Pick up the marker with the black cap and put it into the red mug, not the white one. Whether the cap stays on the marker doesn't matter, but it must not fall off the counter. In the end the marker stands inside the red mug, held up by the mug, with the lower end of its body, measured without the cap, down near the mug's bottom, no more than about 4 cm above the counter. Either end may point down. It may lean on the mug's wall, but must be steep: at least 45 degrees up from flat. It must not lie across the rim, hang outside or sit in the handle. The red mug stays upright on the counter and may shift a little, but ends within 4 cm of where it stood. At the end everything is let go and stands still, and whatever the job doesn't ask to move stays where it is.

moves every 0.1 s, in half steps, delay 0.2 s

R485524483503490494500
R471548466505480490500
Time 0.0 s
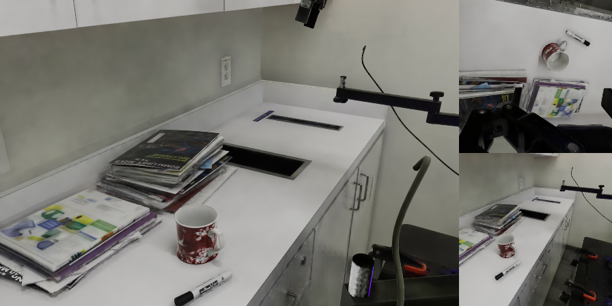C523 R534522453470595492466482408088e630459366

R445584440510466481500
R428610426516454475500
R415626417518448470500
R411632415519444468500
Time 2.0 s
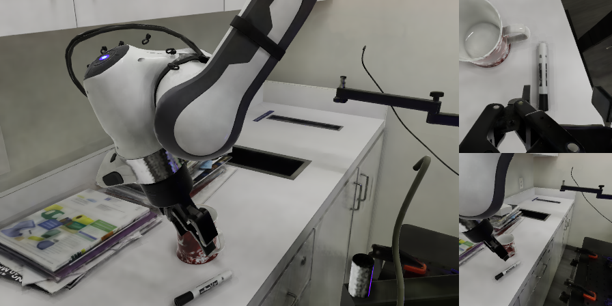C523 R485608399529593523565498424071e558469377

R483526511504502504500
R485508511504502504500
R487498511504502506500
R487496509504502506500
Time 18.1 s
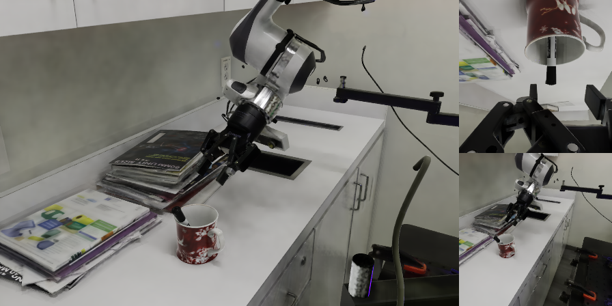C523 R488596442445564447570499428058e577470410

done
